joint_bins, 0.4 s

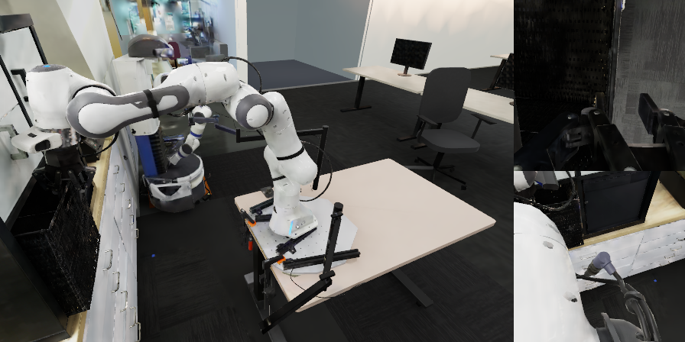R joints 11 21 -10 -73 3 105 -87, 716 39 339, 19 -1 -98, -98 3 -19, 38. Camera 471 783 791, -33 -78 -53, -92 39 0

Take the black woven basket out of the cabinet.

127 133 128 129 130 119 127 0
